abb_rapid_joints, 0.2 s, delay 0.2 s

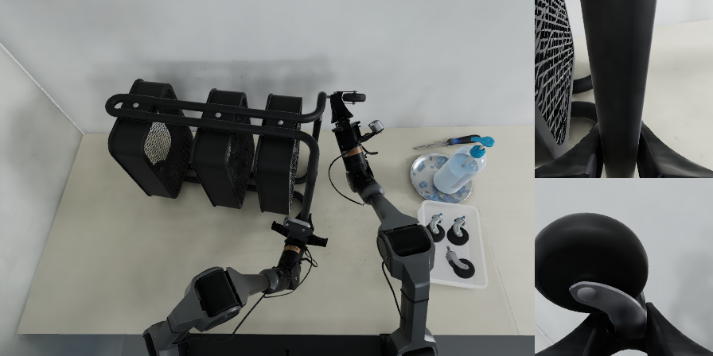R joints 12 126 -88 -7 -69 81, 588 -144 350, 78 31 54, 59 -12 -80, 28. L joints -64 123 -61 -60 -50 31, 358 -70 82, 88 -29 -37, -33 -94 -3, 22. Camera 12 4 1034, 45 4 -89, 1 -100 -4
T_ROB_R: MoveAbsJ [11.6,126.3,-88.1,-7.3,-68.8,80.8], vmax, fine, tool0;
T_ROB_R: g_MoveTo 28.5;
T_ROB_L: MoveAbsJ [-64.2,122.9,-61.0,-59.6,-49.6,31.5], vmax, fine, tool0;
T_ROB_L: g_MoveTo 22.5;

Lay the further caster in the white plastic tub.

T_ROB_R: MoveAbsJ [11.0,126.0,-87.5,-7.1,-69.7,80.7], vmax, fine, tool0;
T_ROB_R: g_MoveTo 0.0;
T_ROB_L: g_MoveTo 0.0;
